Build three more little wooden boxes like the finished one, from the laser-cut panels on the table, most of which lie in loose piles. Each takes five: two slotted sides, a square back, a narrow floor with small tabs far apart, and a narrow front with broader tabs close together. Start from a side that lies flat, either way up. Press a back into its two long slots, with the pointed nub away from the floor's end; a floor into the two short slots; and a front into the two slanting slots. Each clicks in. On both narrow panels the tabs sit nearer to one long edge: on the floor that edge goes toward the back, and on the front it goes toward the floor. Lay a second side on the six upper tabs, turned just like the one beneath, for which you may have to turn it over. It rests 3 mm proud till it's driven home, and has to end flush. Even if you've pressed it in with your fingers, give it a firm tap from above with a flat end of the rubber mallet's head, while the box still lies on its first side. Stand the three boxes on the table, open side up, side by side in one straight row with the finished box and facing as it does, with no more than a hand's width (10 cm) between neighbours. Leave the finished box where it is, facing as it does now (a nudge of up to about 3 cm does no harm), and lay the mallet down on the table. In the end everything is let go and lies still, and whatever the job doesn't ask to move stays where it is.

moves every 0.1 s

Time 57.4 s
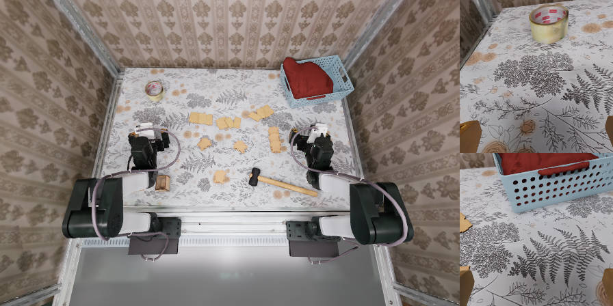C571 R585690342510541591599501489093 L421691342477540588597514519094

R494504501488495496460
R489508502476491493460
R476491521472484489470
R465473536474477488489
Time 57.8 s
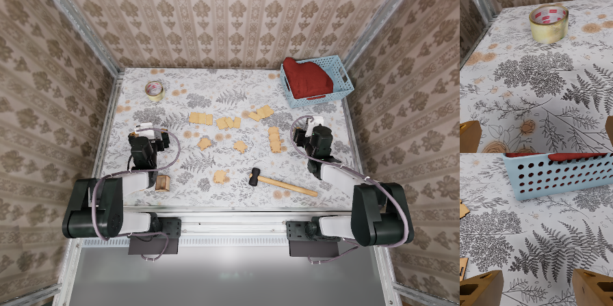C571 R582688348507556583600493496047 L421691342477540588597514519094

R454472540472471487495
R449488534466467485500
R445507520460465485500
R444512509459463485500
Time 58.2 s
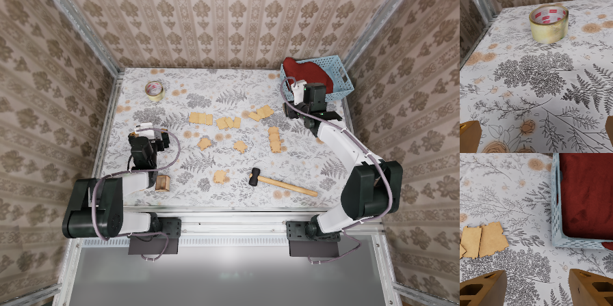C571 R566676368493572569594483528044 L421691342477540588597514519094

R444514494460461487500
R446515484461460488500
R448520469462460490500
R450523458462460492500
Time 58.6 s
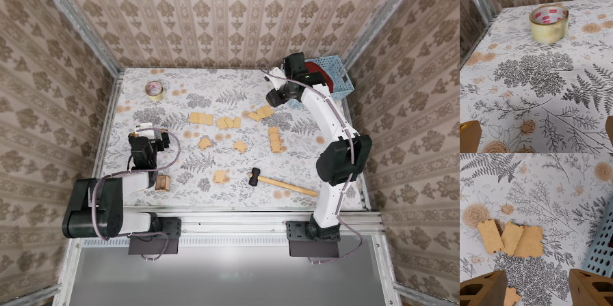C571 R548676374482589541575486565044 L421691342477540588597514519094

R450529469473465495500
R450531487484471499500
R466542491489480500500
R481549493491488500500
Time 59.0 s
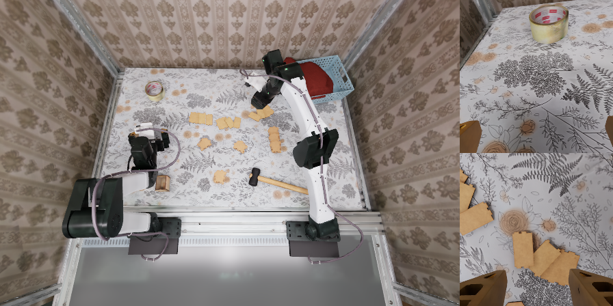C571 R534685373476594523555494583044 L421691342477540588597514519094

R496547484489494499500
R499540486491496499500
R498524491495497501500
R496509496498497502500
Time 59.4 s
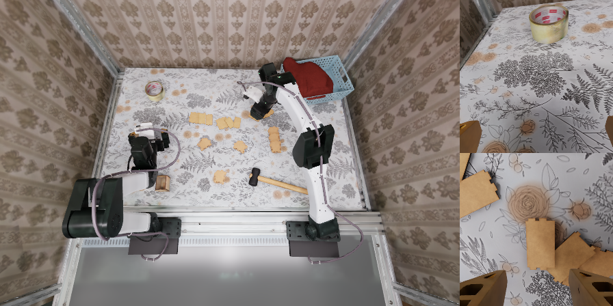C571 R535698369479597513553501585044 L421691342477540588597514519094

R495499500500498503500
R495496500500498503500
R496496499500498502500
R496496499500498502500
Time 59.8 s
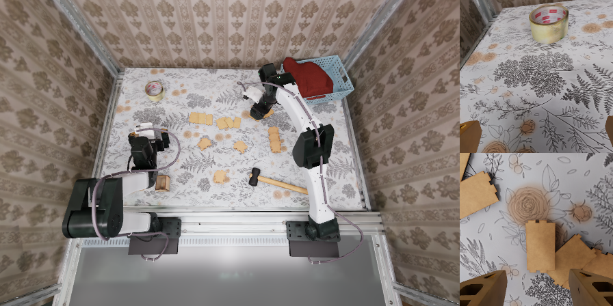C571 R535698369478597513553501585044 L421691342477540588597514519094

R496496499
R497496499
R498497499
R499498499
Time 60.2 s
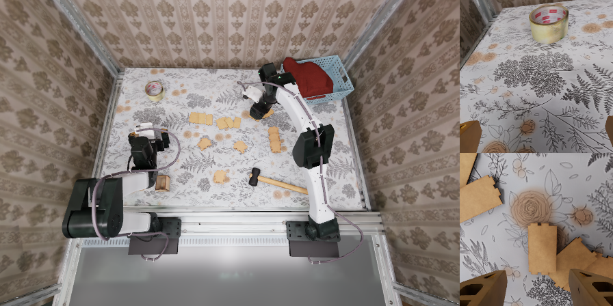C571 R534698369476596513552501586044 L421691342477540588597514519094

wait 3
R500501498
hold
R505508502501501494500
R511515506504503487500
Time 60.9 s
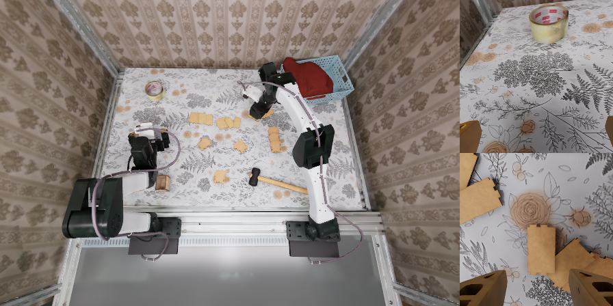C571 R534697369477596514552500586044 L421691342477540588597514519094

R511523506504503485500
R509529505503503486500
R508528504502503489500
R509528502501503491500
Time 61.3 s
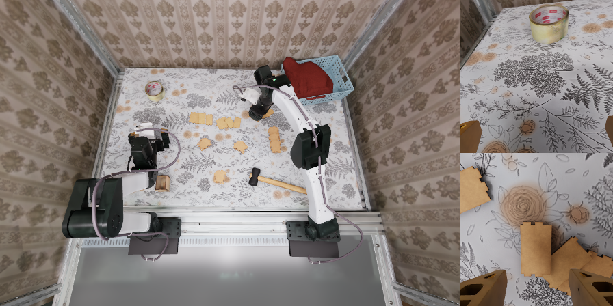C571 R534701370486598517551493586044 L421691342477540588597514519094

R509528500499503493500
R508527498498503494500
R506522498499503495500
R506522498499503495500
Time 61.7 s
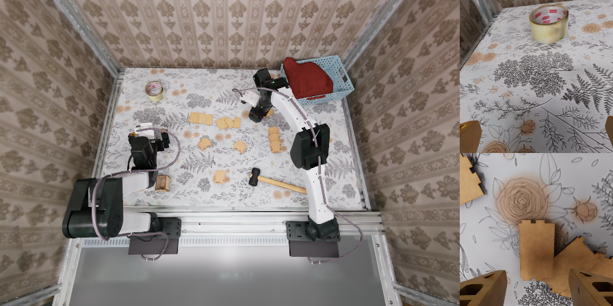C571 R535704369488598515551493586044 L421691342477540588597514519094

R505521499499503496500
R504516501500503496500
R505515502500503497500
R505516500499503496500
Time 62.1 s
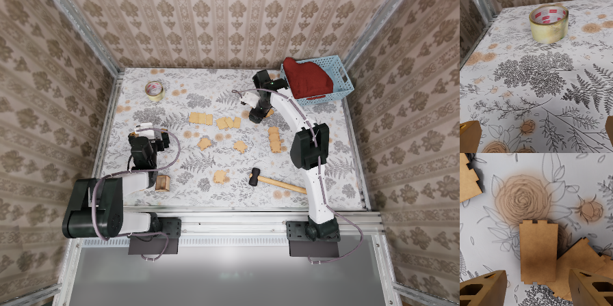C571 R535705369488598516551492586044 L421691342477540588597514519094

R505516500499503496500
R506517500499503496500
R505517500499503496500
R505518499499503496500
R505519499499503496500
R506520498498503496500
R506520498498503496500
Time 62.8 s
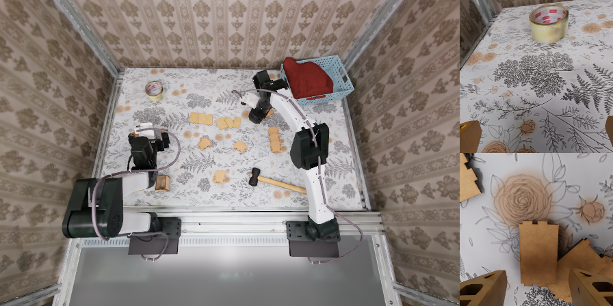C571 R535706369488598516551492586044 L421691342477540588597514519094

R506519498498503496500
R506519498498503496500
R506520498498503496500
R506519498498503496500
R506519498498503496500
R505517498498502496500
R504512499499502497500
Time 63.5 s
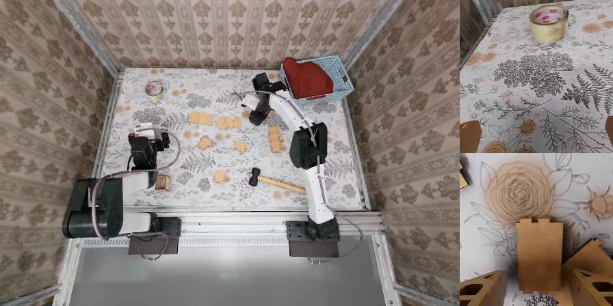C571 R536710368491599514552492585044 L421691342477540588597514519094

R502505500
hold
hold
hold
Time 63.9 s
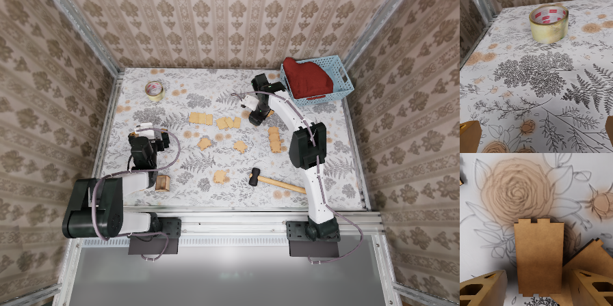C571 R537710368493599514553492585044 L421691342477540588597514519094

hold
R501501500500500500477
R501501500500500500477
R500501497498499501488
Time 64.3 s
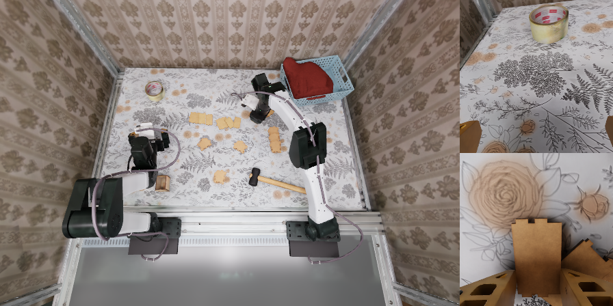C571 R537710370494598517553489584030 L421691342477540588597514519094

R499501495497499501491
R499501495497499501491
R499501496498499501491
R499501496
R499501496
R499501496
R499501496
R499501496
R499501497
R499501496
R499501497
R499501496 L525513500491506488460
R499501496 L549526500482513475460
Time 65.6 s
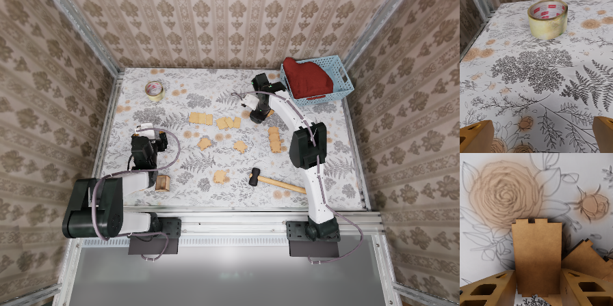C571 R537710370493598517553489584030 L423694342480545587598511517064

R499489498 L573519501477518467460
R500477500 L587505502476520463473
R477462495500490513490 L592494492474518462484
R456448494505480525490 L591489481471517462500
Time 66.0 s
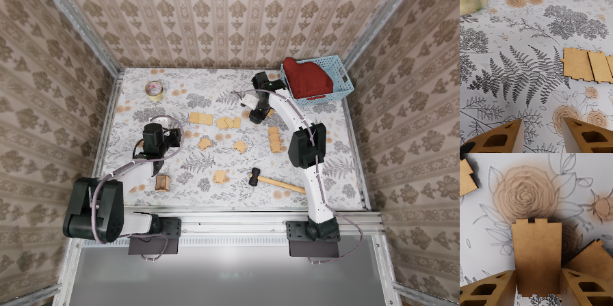C571 R534709367487599510550498587030 L448694345514562577598480498029

R444441476507473533490 L586485466466514465500
R438429462511469538490 L582481457463513467500
R440420452516468541490 L576474447462511470500
R442417452521469544490 L571469440460510472500
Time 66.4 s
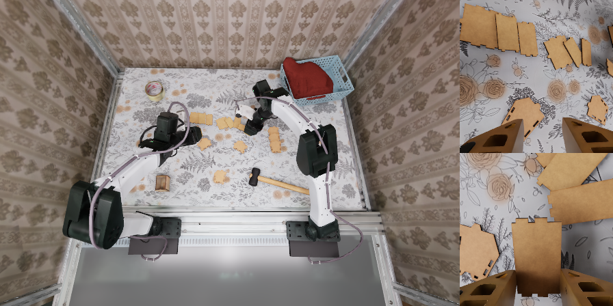C571 R521701346456590494524519595030 L473686337545572552586450495029

R454428448521472542490 L563466437461509476500
R464439446520474540490 L557462438463508480500
R474449450518478535490 L547465443468506484500
R480454456518481531490 L540467448472505487500
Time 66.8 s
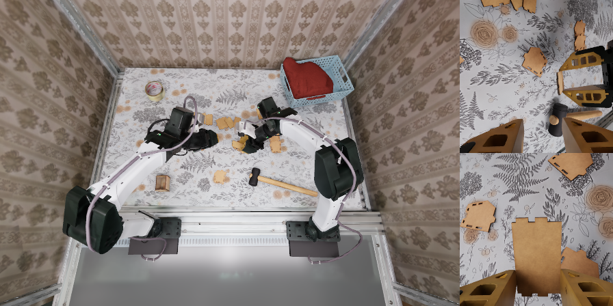C571 R515694325433573484500521598030 L490677324562574528576435504029

R486460467517486524490 L531476459479505490500
R490465474515490519490 L527482469485505493500
R491468491515494514490 L517487480491503495500
R491470503514496511490 L511490487494502497500
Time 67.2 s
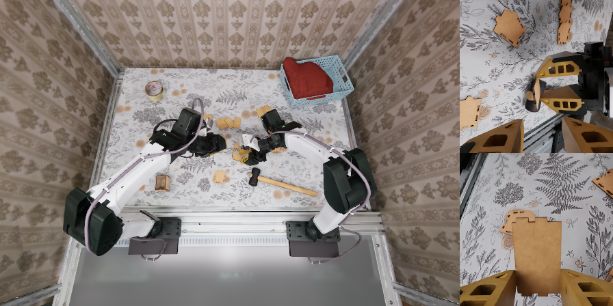C571 R514691311424562478487518597030 L498673315567572514572431511029

R491471511514498509490 L505492492495501498500
R492473511514498507490 L504492493497502498500
R493474510513499506490 L505492494497502498500
R493475510513499506490 L505492494497502498500
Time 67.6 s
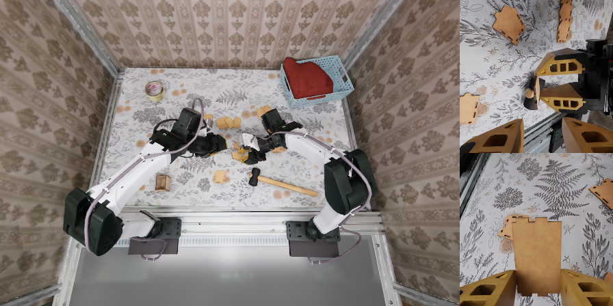C571 R513688312423560480485514598030 L499672314568572513571431512029

R494477509511499505490 L504494495498502498500
R496485506507499504490 L502497496
R498494504503499502490 L501500497
R499498503
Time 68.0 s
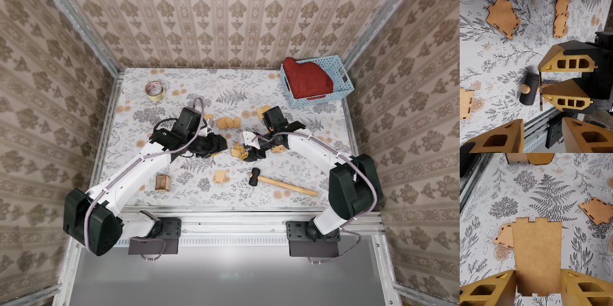C571 R512684314420558483484506599030 L500671313569572511570430513029

R499498502
R499499502
R499499502
R499499502
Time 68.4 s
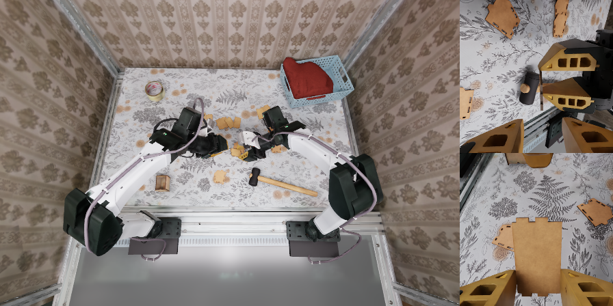C571 R512684314420558484484505599030 L500671313569571511570430513029

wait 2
R501502500
R501502499
R501502499
R501502500
R501502500
R501502500
R501502500
R500502499
R501502499
R501502499 L506493501
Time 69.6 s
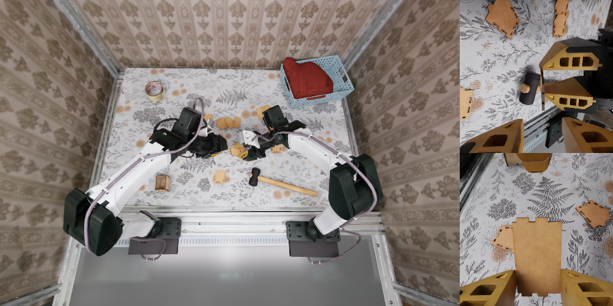C571 R512683314420558484484505599030 L500671313569571511570430513029

R501502499 L512487502
R500502500 L514486502
L510491503
L502503502497498503500
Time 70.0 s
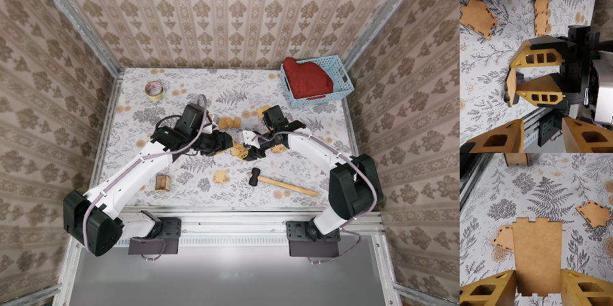C571 R512683314420558484484505599030 L505664313572568511568427509029

L498509502497497504500
L499512504498497504500
L503513505499497503500
L505515506499498503500
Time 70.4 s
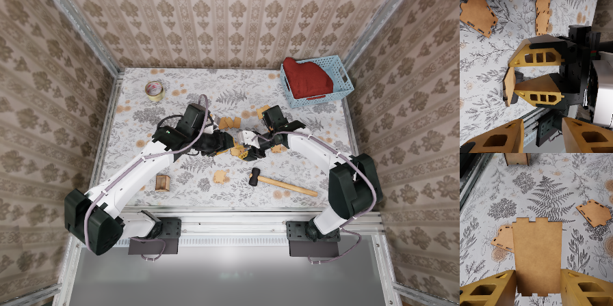C571 R512684314420558484484505599030 L506665313571569511568428511029

L506516507500498503500
L506516508500498503500
L506515508501498502500
L506515508501498502500
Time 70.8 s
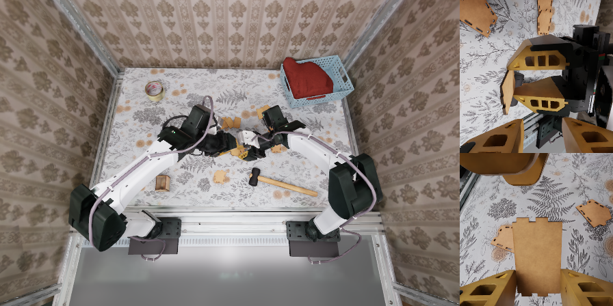C571 R512684314420558484484505599030 L508667313571570510569429512029

L506516508501498502500
L506517507501498502500
L508518506
L508517505
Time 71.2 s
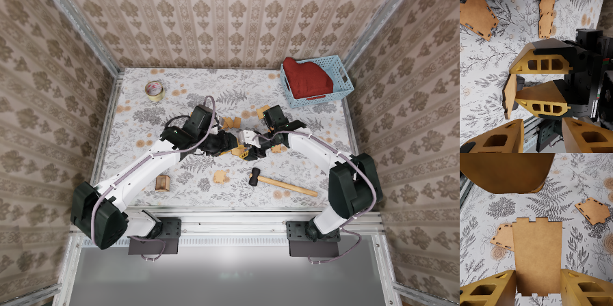C571 R513684315420558484485506599030 L509668314570570511569429513028

R498499498 L509518504
R497499497 L509520503
R497499497 L509519502500500501500
R496499497 L509519501
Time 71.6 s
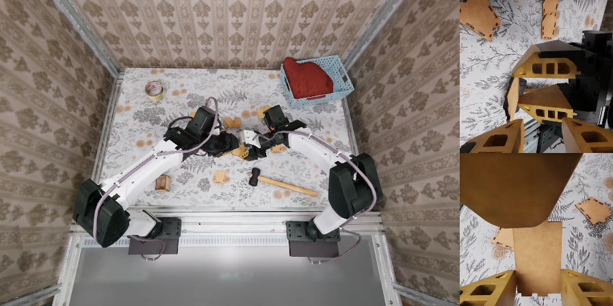C571 R513684315420558484485506599030 L510670314569571511570430514028

R498499498 L507514502
L504509504
L504507505
L504507504
L504507505
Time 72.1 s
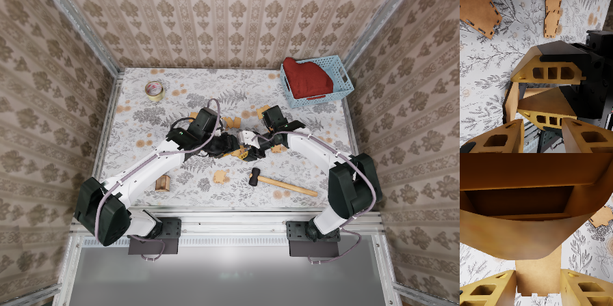C571 R512684314420558483483506598030 L510672314569572510570431515028

L504507505
L503506504
L502504502
L500503501
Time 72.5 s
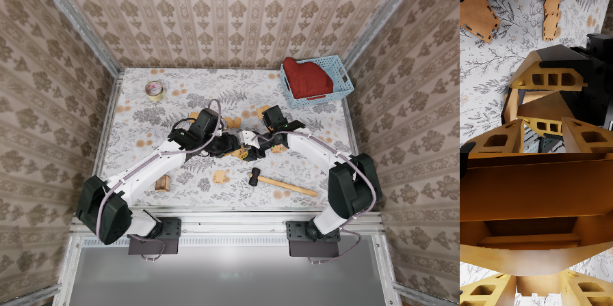C571 R512684314420558483484506598030 L511673315570571511570430514028

L500502501
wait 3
L492497499
L485492498
L478488497
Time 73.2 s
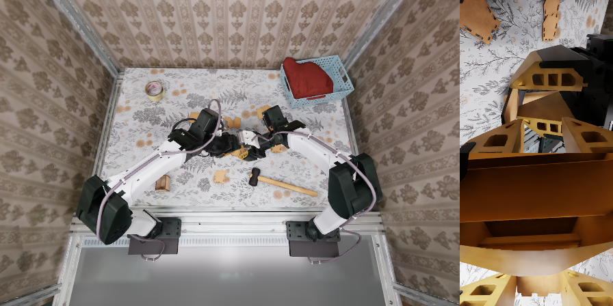C571 R512684314420558484484506599030 L511673315570571512570429513028

L472483494
L470482492
L472484489497501501500
L479490487496502501500
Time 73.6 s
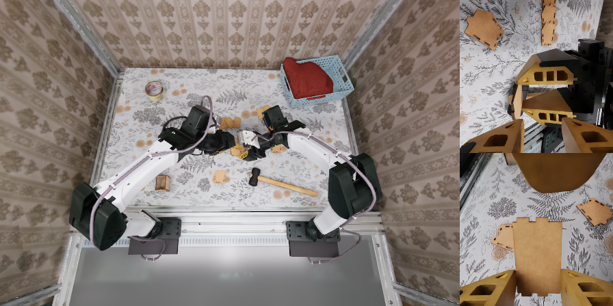C571 R512684314420558484484506599030 L506669316570570515569429510028

L484495487495502501500
L487495489496501501500
L488494490496501501500
L488494490496500500500
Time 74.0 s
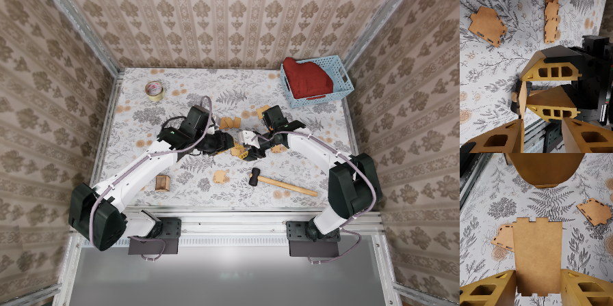C571 R512684314420558484484506599030 L506670315569571513570429510028

L489493491496500500500
L490494492496500500500
L493497492497500501500
L497500495497500501500
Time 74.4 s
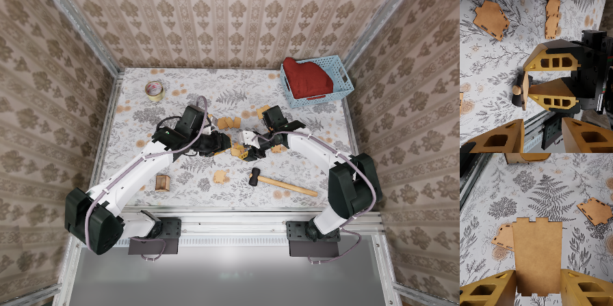C571 R512684314420558483484506599030 L503668313569571512570430512028

L499501497
hold
hold
L501499502
L501499502
L501499502
L501499502
L501499502
hold
L501499501
L501499502
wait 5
L497502501
L493506502
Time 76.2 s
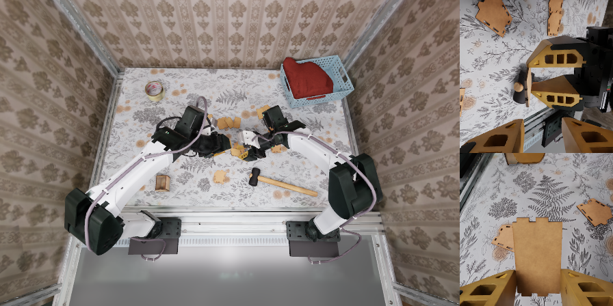C571 R512684314420558484484506599030 L502668313569572511570430513028

L492507502
L492509500
L495509496
L497509495
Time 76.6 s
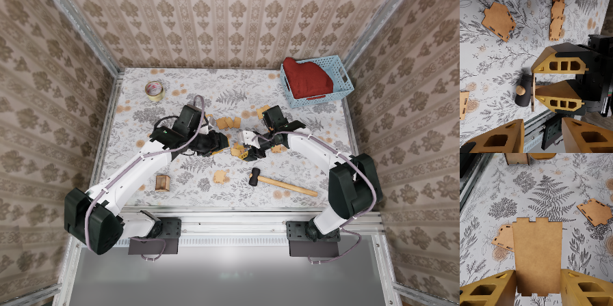C571 R512684314420558484484506599030 L501669314569571512570430514028

L503508500502501499500
L509509506504500498500
L513515505503500498500
L513521502
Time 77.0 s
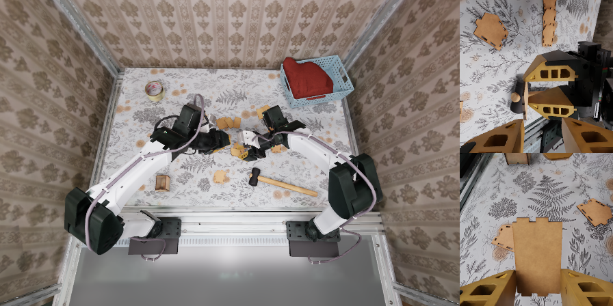C571 R512684314420558484484506599030 L503668317571568516567427511028

L510524498
L509525496498501503500
L507523496498501503500
L507524496497501504500
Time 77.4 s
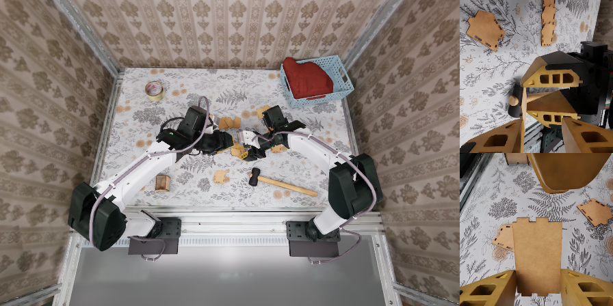C571 R512684314420558484484506599030 L505670317572568515567427511028

L505523496497500504500
L504522495497500504500
L503522495498500504500
L503522495498500504500
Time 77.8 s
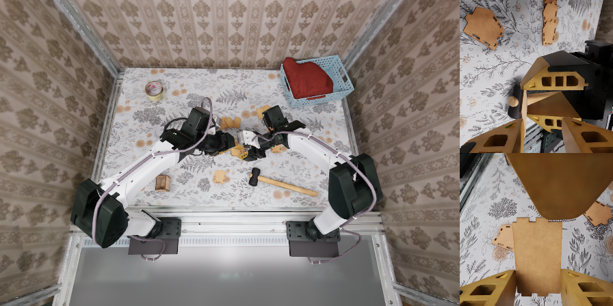C571 R512684314420558484484506599030 L507672316572568513567427511028

L502523494498500504500
L501523493497500504500
L500521494497500504500
L499520494497500504500
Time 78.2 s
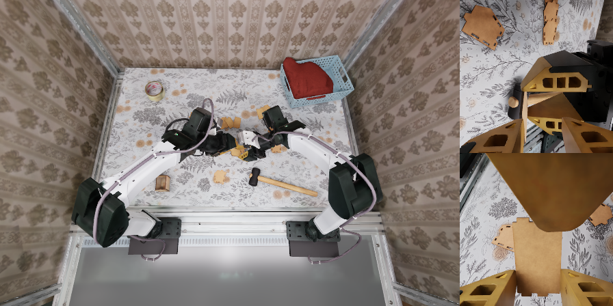C571 R512684314420558483484506598030 L508673316572568513567427511028

L499520494497500504500
L499520494498500504500
L499520494498500504500
L499519495497500505500
R498497501 L498516495497500504500
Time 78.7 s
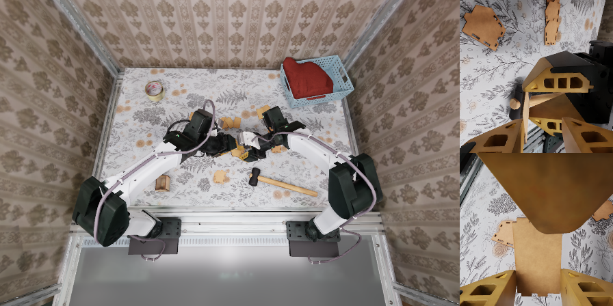C571 R513685314422560484485506599030 L508675316572569513568427511028

R497495501 L498513495497500504500
R496493501501499503490 L497510495497500503500
R496493501501499503490 L497510495497500503500
R496493501501499503490 L497510495497500503500
R496493501501499503490 L492505494497500503500
R496493501501499503490 L488501493497500503500
R496494501501499503490 L485498493497500503500
R496494501501499503490 L483496493497500504500
